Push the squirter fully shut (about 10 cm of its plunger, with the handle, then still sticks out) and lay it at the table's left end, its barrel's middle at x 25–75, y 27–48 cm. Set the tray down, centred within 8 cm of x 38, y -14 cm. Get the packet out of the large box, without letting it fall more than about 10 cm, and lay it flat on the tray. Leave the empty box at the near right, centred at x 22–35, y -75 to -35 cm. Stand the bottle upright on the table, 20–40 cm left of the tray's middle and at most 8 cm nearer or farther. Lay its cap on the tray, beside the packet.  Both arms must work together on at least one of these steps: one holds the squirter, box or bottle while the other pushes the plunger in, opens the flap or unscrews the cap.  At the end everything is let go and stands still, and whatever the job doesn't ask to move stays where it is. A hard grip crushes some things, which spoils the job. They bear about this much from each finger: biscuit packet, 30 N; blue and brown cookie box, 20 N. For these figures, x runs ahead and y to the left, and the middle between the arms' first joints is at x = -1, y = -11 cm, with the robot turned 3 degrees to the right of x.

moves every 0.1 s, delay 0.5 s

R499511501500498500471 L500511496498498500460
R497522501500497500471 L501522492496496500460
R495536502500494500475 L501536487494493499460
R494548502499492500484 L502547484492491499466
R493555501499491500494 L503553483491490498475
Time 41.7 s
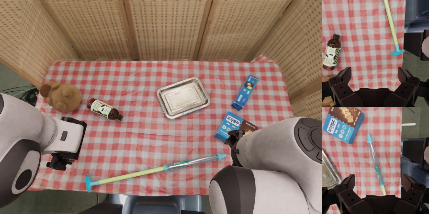C569 R553643263499600501494501400085e546561144 L432645273499600499489499401085e420560156

R495545500499493500500 L503543487493491498485
R495544500499493500500 L503542488493491498494
R495544501499492499500 L502543487493490499500
R495548502499491499500 L502547485493489499500
R496541501499493499500 L501540488494491499500
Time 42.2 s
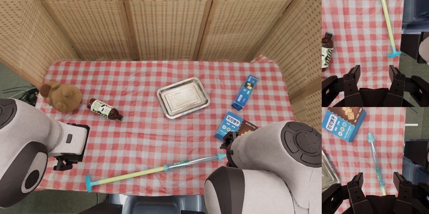C569 R552652264499600502499502400056e547559147 L432655268499600493495493400044e421559158

R496543501499493499500 L501541487493491499500
R496545501499492499500 L502543486493491499500
R495550501499491499500 L502548484492490499500
R496542500499493499500 L502540487494491499500
R497543500498494499500 L502540485494492499500
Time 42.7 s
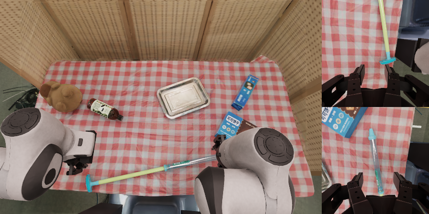C569 R550667264499600501506501400056e548556155 L432669263501599485504485401038e421556165

R497541500499494500500 L502537485495493499500
R497540500499494500500 L502536484496494499500
R497538499499495500500 L502533484496495500500
R497533499499496500500 L502529486497495500500
R498528499499497500500 L502524488498496500500
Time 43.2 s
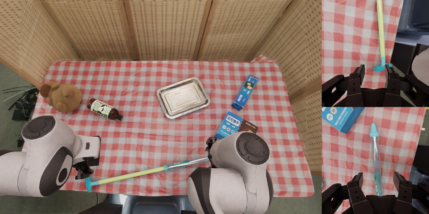C569 R548680265499600501513501401056e549553166 L433682258503597478512478403038e422554173

R498523499499497500500 L503520490499497500500
R499520498 L503517491499497500500
R499517498 L503515491
R499516499 L504514492
R498516499 L504513492
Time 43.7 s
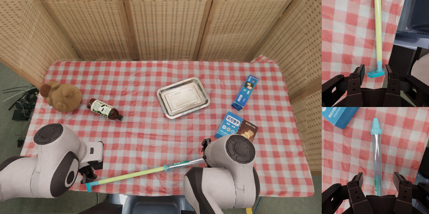C569 R547692266499600501516501401056e549552178 L433693253505597474516474405038e423552181

R498516498 L504513491
R499514498 L504511493
R499511498 L504509494
R499508498 L504507496
R499506498 L505506497
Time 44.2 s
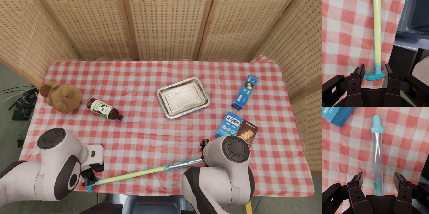C569 R547696266499600501517501401056e549552184 L433696251505596474517474405038e423552184

R499505498 L505505497
R499505498 L505505497
R500504498 L504505497
R500503498 L502504498
L501502499
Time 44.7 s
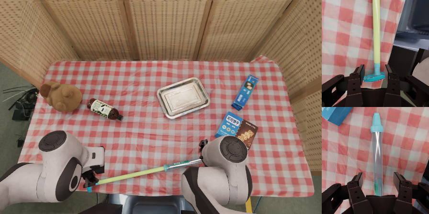C569 R547698266500600500517500402056e548552187 L433698250505596474517474405038e424552185

hold
hold
hold
hold
R500505500 L500504499
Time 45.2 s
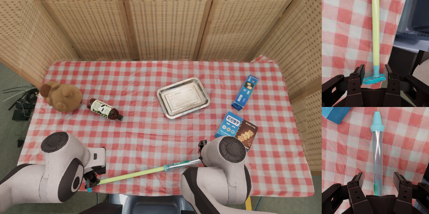C569 R546699266500600500519500402056e548552188 L434699249505596474518473405038e424552186

R501511500 L501510497
R501522499 L501522493
R501530498 L502529490
R501528499 L501527490
R501528499 L501526491
R501525501 L501522493
R501522502 L501520495
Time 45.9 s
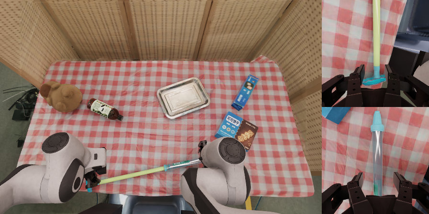C569 R547701266500600501519501402056e548553191 L434701249506597475518474405038e424552188

R501519503 L500517495
R501516504 L500515496
R501514505 L500513496499503499500
R500513506 L500512497499503499500
R500512506 L500512497499503499500
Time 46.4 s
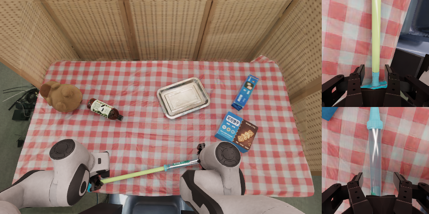C569 R547710264499600501519501402056e548554201 L435710246505597474520474406038e426552199

R500513507 L500511497500503499500
R500510507 L499509498500503498500
R500507507 L499506499500503498500
R500505507 L499503499
R499503507
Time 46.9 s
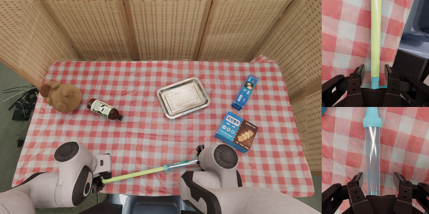C569 R547715263499600501519501402056e548556207 L435714245505596474520473406038e427553205

R499502507
R499502507
R499502506
R499502503
hold
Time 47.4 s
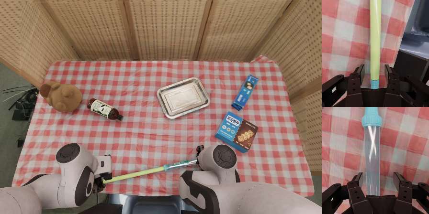C569 R547716263500600500519500402056e548557210 L435716244505596474519473406038e427554208

hold
hold
hold
hold
hold
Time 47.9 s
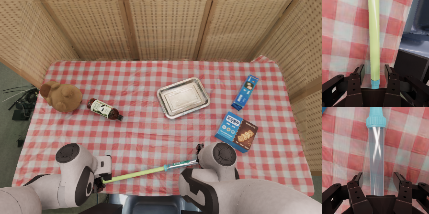C569 R547717265499600500519501402056e548558211 L435716244506596474517473405038e427554208

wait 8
R500498500500500500460 L500500501500500500462
R500498500500500500460 L500500501500500500462
R500498500500500500460 L500500501500500500466
R500499500500500500460 L500500500500500500475
R501499500500500500467 L500500500500500500483
R501500500500500500475 L500500500500500500483
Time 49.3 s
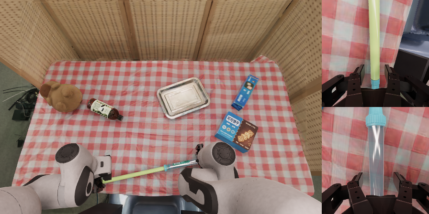C569 R547717265499600500519500402052e548558212 L435716244506596474517473405034e427554208

R501500500500500500475 L500500500500500500483
R501500500500500500475
hold
hold
hold
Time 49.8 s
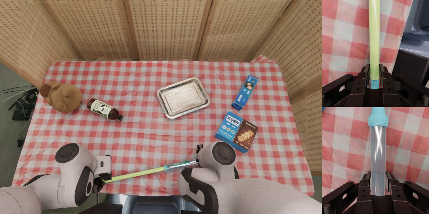C569 R547717265499600500519500402025e548557210 L435716244506596474517473405017e427554208

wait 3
R501496500 L500496500
R501492500 L500492500
R500489500 L504489501
R500487500 L508486501
R500487499 L516484502
R500487499 L524483503
R499491498 L538486504
R499494497 L549489505
R499497496 L556492505
R499500495 L558494505
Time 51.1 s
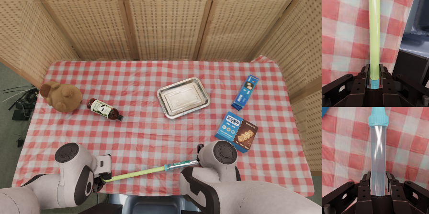C569 R547714265499600499518500402025e548557208 L436715245506596474517474405017e427553207

R499501495 L548496503
R499502495 L547497504
R499501496 L549498504
R499501497 L543498504
R498501497 L547498505
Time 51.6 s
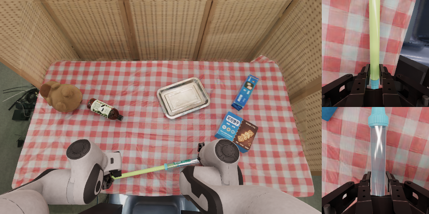C569 R547711266499600500518500402025e548555205 L449712248506597476517475405017e430553205

R498500498 L550498506
R498500499 L544497506
L548497507
L550498507
L544498506
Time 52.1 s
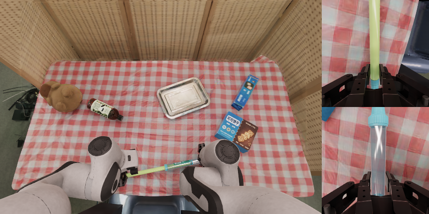C569 R547712265499600499518500402025e548555205 L463712250506597475517475405017e434554208

L547498507
L546498507
L543497507
L539497507
L533497506
